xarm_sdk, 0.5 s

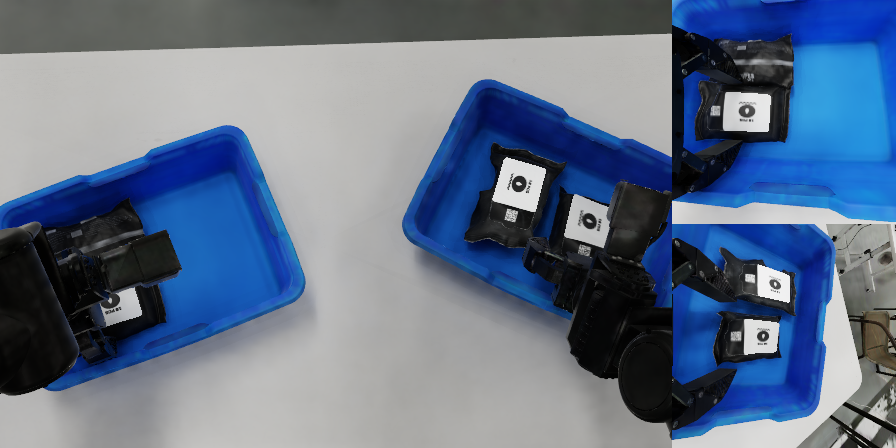R 441 -277 39, 52 -17 -84, -33 -95 -1, 92. L 398 311 20, 18 6 -98, -92 -33 -19, 83. Camera 138 27 1024, 34 -1 -94, -3 -100 0
right.set_servo_cartesian([441.2, -277.2, 39.2, -179.6, -33.4, -19.2])
right.set_gripper_position(762)
left.set_servo_cartesian([398.2, 310.8, 19.8, -169.2, -0.3, -70.3])
left.set_gripper_position(683)

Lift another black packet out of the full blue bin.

right.set_servo_cartesian([435.9, -276.3, 43.3, -179.8, -33.2, -19.2])
right.set_gripper_position(756)
left.set_servo_cartesian([396.5, 311.0, 13.1, -169.3, 0.1, -70.5])
left.set_gripper_position(680)
